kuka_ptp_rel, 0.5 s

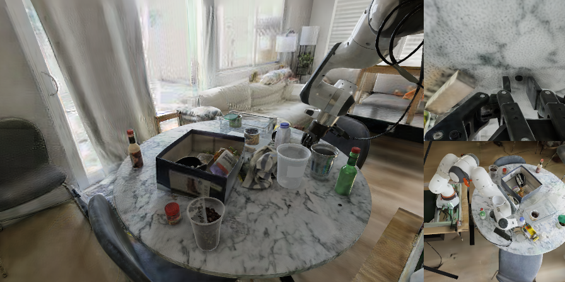R joints -22 35 -15 -113 49 139 -124, 516 -316 14, 23 26 -94, -75 66 0, 26. Camera 117 507 506, 71 -54 -45, -61 -79 -3

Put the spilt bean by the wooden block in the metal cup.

PTP_REL {A1 2.40, A2 -5.65, A3 -2.47, A4 -3.71, A5 -4.27, A6 -0.64, A7 3.07}
GRIP(0.0)
